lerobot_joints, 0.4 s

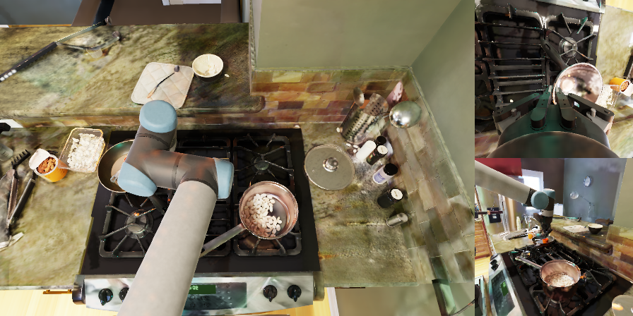R joints -191 -86 109 -111 -76 169, 513 97 199, 2 24 -97, 0 97 24, 6. Camera 182 -134 915, 46 0 -89, -1 -100 0
{"j1.pos": -190.9, "j2.pos": -85.8, "j3.pos": 108.8, "j4.pos": -111.4, "j5.pos": -76.4, "j6.pos": 168.9, "grip.pos": 7}

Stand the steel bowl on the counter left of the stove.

{"j1.pos": -176.3, "j2.pos": -89.1, "j3.pos": 113.3, "j4.pos": -115.9, "j5.pos": -76.9, "j6.pos": 183.9, "grip.pos": 0}
